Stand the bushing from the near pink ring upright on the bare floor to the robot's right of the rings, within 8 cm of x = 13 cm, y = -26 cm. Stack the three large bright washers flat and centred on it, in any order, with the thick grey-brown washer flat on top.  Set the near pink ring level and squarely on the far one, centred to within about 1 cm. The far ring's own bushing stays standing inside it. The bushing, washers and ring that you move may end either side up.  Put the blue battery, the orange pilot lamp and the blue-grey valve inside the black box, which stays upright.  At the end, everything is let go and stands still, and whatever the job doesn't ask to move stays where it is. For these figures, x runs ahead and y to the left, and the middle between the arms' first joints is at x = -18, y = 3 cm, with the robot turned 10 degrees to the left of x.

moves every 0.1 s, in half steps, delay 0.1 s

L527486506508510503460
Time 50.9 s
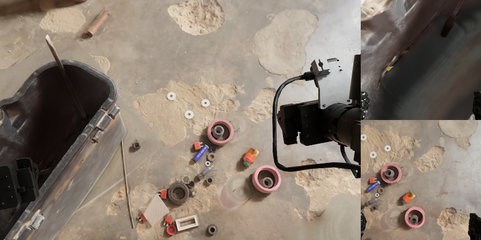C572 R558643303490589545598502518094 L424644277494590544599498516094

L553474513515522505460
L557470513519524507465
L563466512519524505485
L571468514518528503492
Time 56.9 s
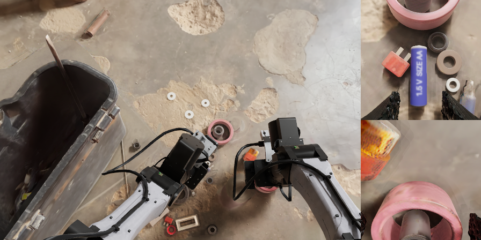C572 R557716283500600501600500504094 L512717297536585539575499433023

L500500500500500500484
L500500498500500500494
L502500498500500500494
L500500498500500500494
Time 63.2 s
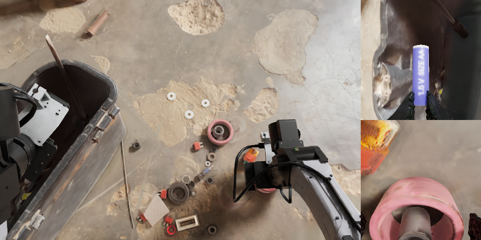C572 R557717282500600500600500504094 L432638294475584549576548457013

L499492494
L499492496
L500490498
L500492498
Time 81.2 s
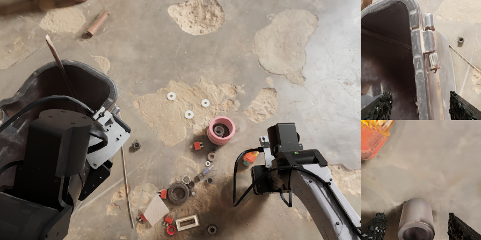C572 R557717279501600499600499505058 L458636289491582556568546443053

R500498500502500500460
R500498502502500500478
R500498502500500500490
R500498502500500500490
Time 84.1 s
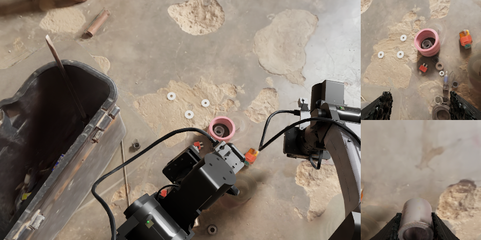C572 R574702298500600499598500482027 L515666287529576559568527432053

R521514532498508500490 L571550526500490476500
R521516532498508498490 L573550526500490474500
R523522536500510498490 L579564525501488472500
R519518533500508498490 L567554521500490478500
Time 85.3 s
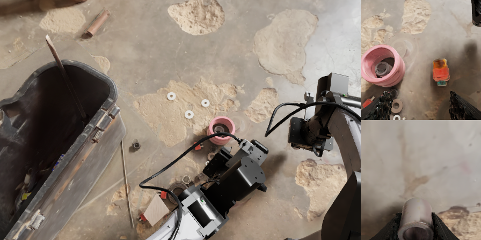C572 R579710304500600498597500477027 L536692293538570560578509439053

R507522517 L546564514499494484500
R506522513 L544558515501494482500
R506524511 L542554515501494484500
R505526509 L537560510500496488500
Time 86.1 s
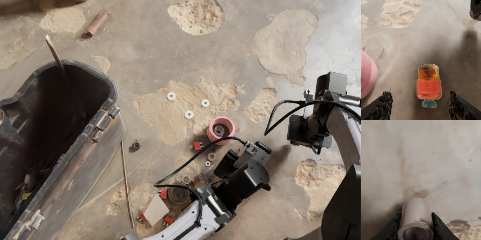C572 R579712307501600501597499477027 L544708296542568560581502441053

R501530496494506501490 L518540501
R501528494492504501490 L514534498
R501528494492504501490 L514532498
R501528494492504501490 L512534500
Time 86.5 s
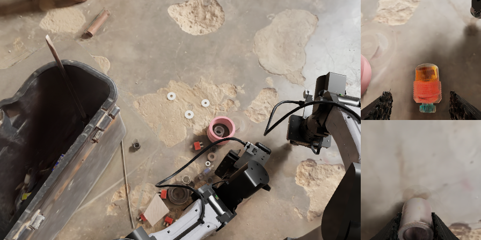C572 R579713307501600501597499477027 L545710296542567561581502441053

R501528494494504501490 L512538498
R501524494494504501490 L511540498
R499524492494504501490 L509538497
R499522492494504501490 L509532497
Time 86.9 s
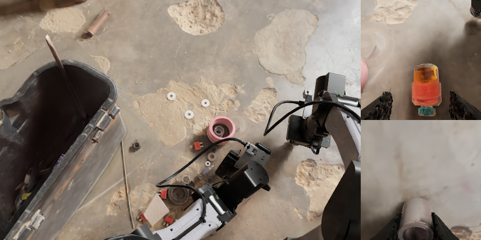C572 R580714307501600501597499477027 L545712297543567561581502441053

R499522492492504501490 L509528497
R499518494494504501490 L509526497
R501510496 L509526495
L509526497
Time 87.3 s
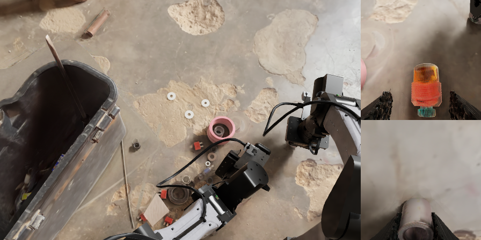C572 R579716307500600499597499476027 L546713297543567561581501441053

L507526495
L507522495
L504510499
L504500501
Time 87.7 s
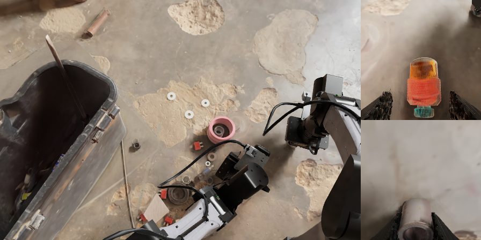C572 R579716307500600498597499475027 L546716296543568560581501442053

hold
hold
hold
hold
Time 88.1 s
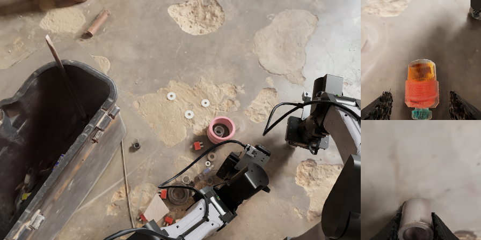C572 R579716307500600498597499475027 L547716296543567560581500442053

R500500500500500500523 L500502500500500502464
R500500500500500500523 L500502500500500500464
R500500500500500500516 L500502500500500500481
L500500500500500500490
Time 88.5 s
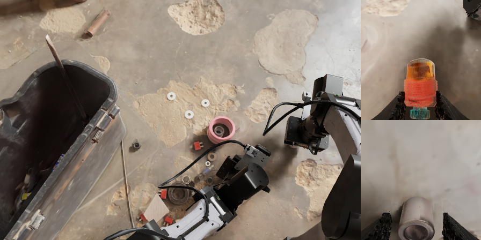C572 R579716307500600498597499475048 L547716296543567560581500442029

L500500500500500500490
L500500500500500500490
L492472499
L484442497500500502490
L480424497
R498464500 L459386493501500508490
R498428500 L443356491504502511490
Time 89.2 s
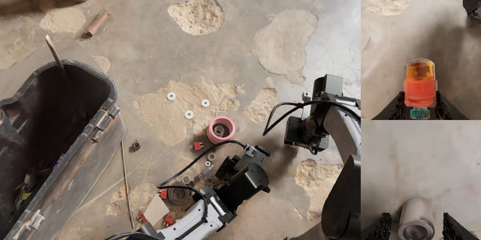C572 R579716307500600498597499475049 L545711295542569559581501442029

R489418504500496500500 L433358491504504515490
R482418513502492498500 L426374492505504519490
R472428510502490500500 L424400492502504525490
R473446502500490500500 L442430493500506522490
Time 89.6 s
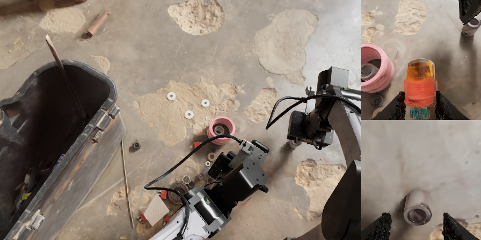C572 R579710308500600498597500475049 L538695294540569560581504441029

R454448509500484500500 L442424495501506520490
R438446518502478500500 L436412496503506521490
R424440530504472501500 L428396494505506521490
R442450523504478501500 L444404495506506515490
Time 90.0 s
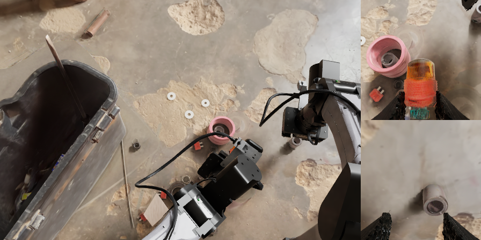C572 R573706311500600498599500483049 L531689292534574558579511440029

R440460521500478500500 L438406492505506517490
R434470522498476500500 L431414491503506521490
R418472529498472500500 L419408489502506525490
R434482522496476499500 L433414491503506517490
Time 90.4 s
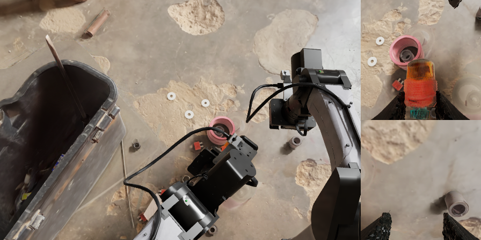C572 R562700317500600501600500497049 L523678292529577557577517438029

R436488518494480499500 L429414486503506519490
R434490520494480499500 L421416485503508521490
R418490529496474499500 L411410484502508525490
R434490520496480499500 L426420484503506519490
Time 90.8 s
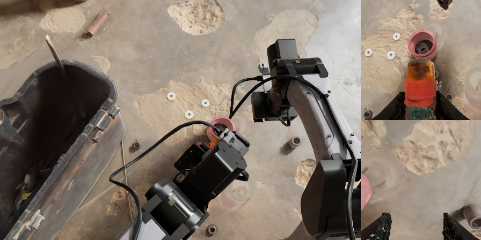C572 R554700321500600501600500506049 L516671292525578557574522437029

R436494518496480499491 L424420482503506519490
R434496520496482499491 L418424479500506522490
R420498530496478499494 L406418481500506524490
R432498519496482499500 L420424481501504518490
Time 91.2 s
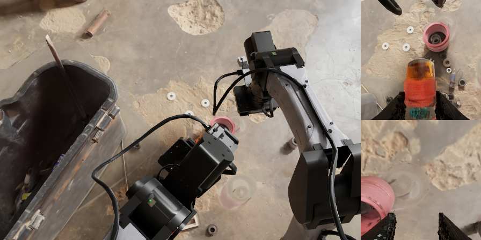C572 R544700326500600501599500516040 L508663292520580556571527435029

R436502518496482499500 L415426476501504518490
R437506516496484499500 L409430475501504520490
R423510526496480499500 L399424475500504522490
R435508516496484499500 L417434476501504516490
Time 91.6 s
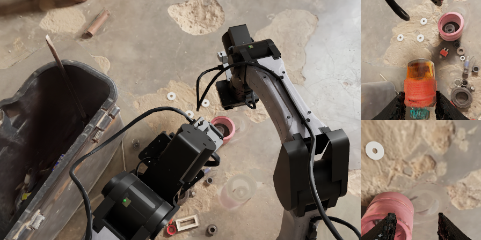C572 R534702331500600501597500524040 L498655292514582555569532435029

R443514511496486499500 L415434474501502516490
R452516510496488497500 L407438471501500518490
R448520518496488497500 L395432475501498518490
R454516511496490497500 L413440474501500516490
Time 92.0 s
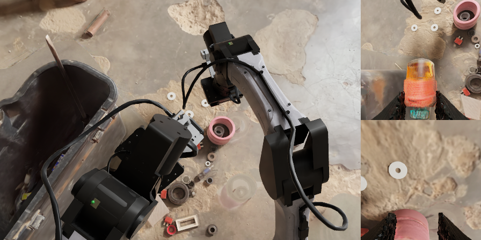C572 R526705335500600501595500530040 L488649292508583555568536436029

R463518502496490499500 L411442471502500514490
R474520500496494499500 L408448469501498516490
R475524506498494500500 L393444473501494516490
R477522506498494500500 L415448472504496513490
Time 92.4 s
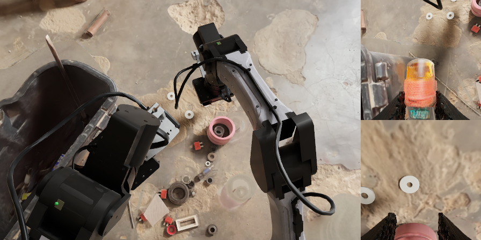C572 R523709336500600500594500533040 L477644293502583555568539438029

R476520508 L416450470504496513490
R476516512504494501500 L412456469502494514490
R475516514506494501500 L395452473504490515490
R476514512506494501500 L415456472504492513490
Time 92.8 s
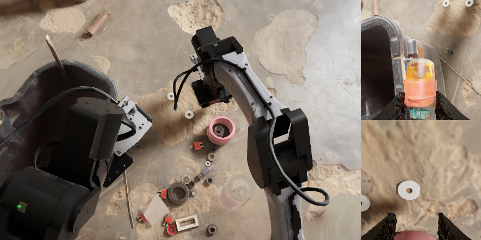C572 R522713336501600498594500533040 L463640294493583555571543444029

R478516511504496501500 L419464473502492512490
R481520507 L415466474502490512490
R481522505 L405468474502486514490
R481520503 L419470475502490512490
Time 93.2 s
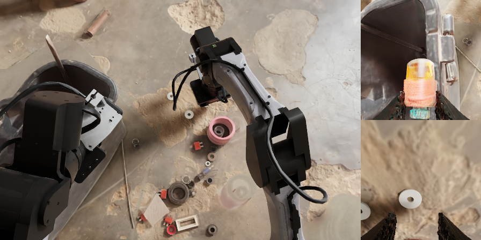C572 R522715338500600499594500534040 L453639295487583555573545449029

R482518501 L435476473500492512490
R484516499 L445478475498494510490
R484516499 L447480475498494510490
R484518497 L453484478496494510490
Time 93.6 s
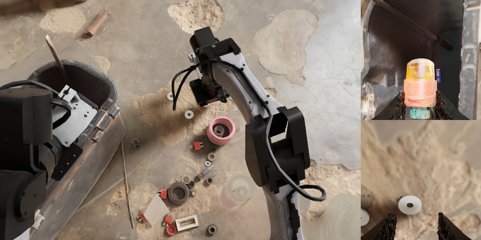C572 R521715338500600500594500533040 L443638295481583553575547453029

R485518495 L461486477496496510490
R485516495 L467488480497498508490
R485516495 L469490481497498508490
R485516495 L469490481495496507490
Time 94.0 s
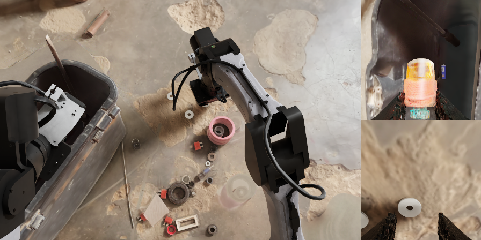C572 R521716339500600500594500533040 L439638295478583552575548455029

R485516493 L474492484495498507490
R487518494 L481490483497500508490
R492514497 L485488481497500506490
R498508502 L485486479499500506490
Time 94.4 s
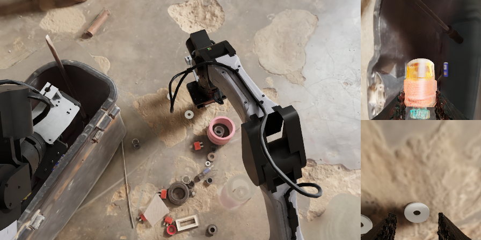C572 R519718338500600499594500535040 L437639295477583551576548456029

R502504502 L487486480499500506490
L487486480499500506490
L489486480
L491486482
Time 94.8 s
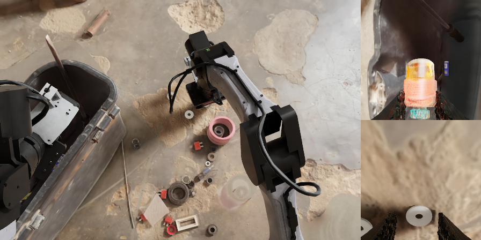C572 R519719338500600499594500535040 L436639295477583550575548455029

L494486485
L496488489
L499490492
L500494498
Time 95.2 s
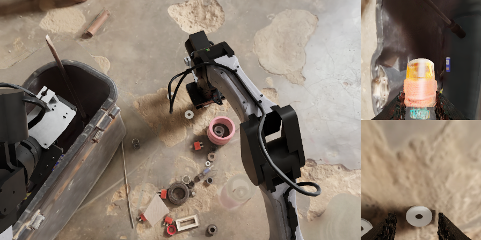C572 R519719338500600499594500535040 L435638293475583550574549455029

hold
hold
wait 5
R504504501 L479522505490496500490
R504508501 L456542509481490503490
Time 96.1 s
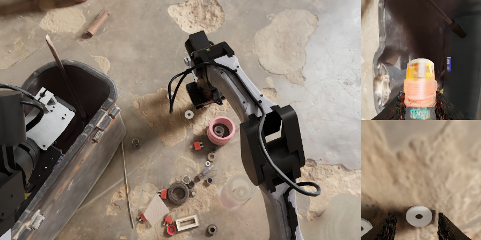C572 R519719338500600499594500535040 L435637293475583550574550455029

R504508499 L458544509481490503490
R503508496 L466566511476492500490
R503508496498498500500 L474580508472494499490
R503510494 L473592506470494499490
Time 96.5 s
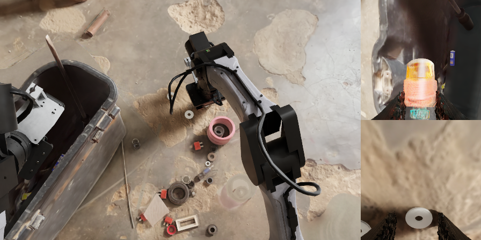C572 R519720338500600499594500535040 L429641294471585544577548457029

R505512493 L476608508466496497490
R503514492496498499500 L478612509468496497490
R504516490494498497500 L480612513470496497490
R504516488494498497500 L488586512478498498490
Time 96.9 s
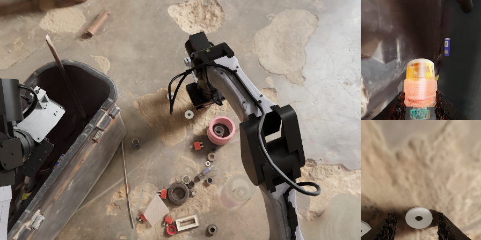C572 R519720338500600499594500535040 L425654293471591529579540453029

R504516490 L490588513480498497490
R505516493 L491594509480498497490
R505516493 L489610506476498496490
R505516493 L491594507480500497490
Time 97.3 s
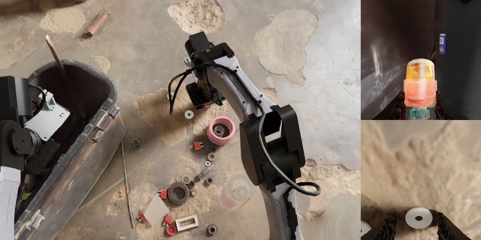C572 R519720338500600499594500535040 L423665294472594520580535451029

R505516493496500499475 L495594505482500497490
R505516493496500499475 L497596504482502497490
R505516493494498499486 L500606500480502497490
R504516490494498499493 L502614498478502498490
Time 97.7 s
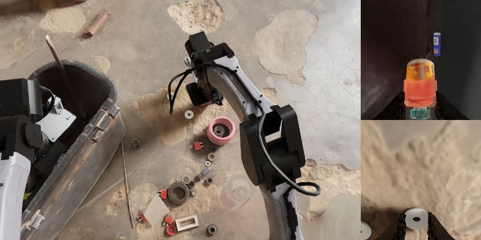C572 R519720338500600500594500535022 L423677295472595513581530449029

R504514490494498499493 L503612496480502499490
R502514490494498499493 L502582498486502500490
R501494494496498499490 L503568496488502498490
R501478494498498500490 L503554494490502498490
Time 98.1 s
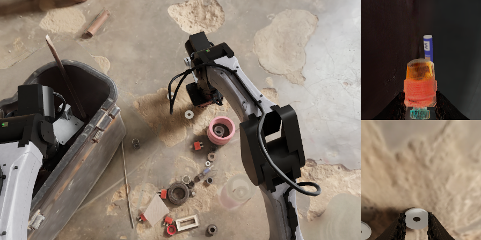C572 R519720338500600500594500535022 L423689295473596506581526447029

R501466496 L504556490488502498490
R500456498500500500490 L506558487486502498490
R500456498 L506558487484502497490
R500458502 L507556485486502498490
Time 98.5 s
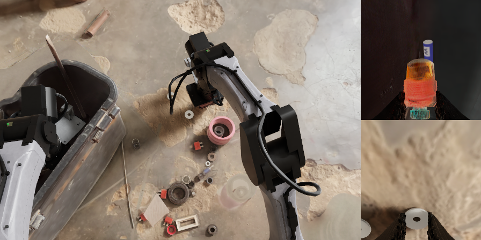C572 R519719337501600498594500535022 L423692296473596506581526447029

R499458506 L507554483486502498490
R499458508 L507554481486502498490
R497458508 L507552483486504498490
R497458508 L507548483486504498490
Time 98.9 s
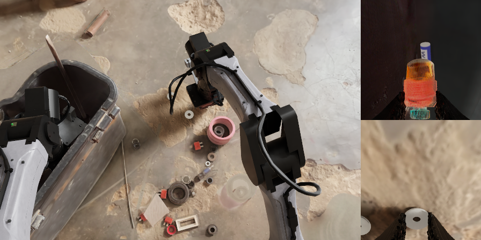C572 R519719337501600498594500535022 L423695295473596505581525447029

R497464508 L509546483486504498490
R500472502 L509546483486504498490
R500478502 L509544481486502498490
R500482502 L509540481484502497490
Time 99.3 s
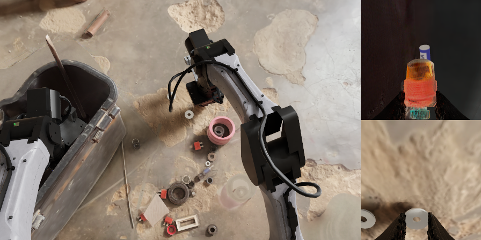C572 R519717337501600497594500535022 L423698296473596505581525446029

R499482506 L509536481486504498490
R497484506 L509534481486504498490
R497484506 L509532481488504498490
R497488506 L509532481486504498490
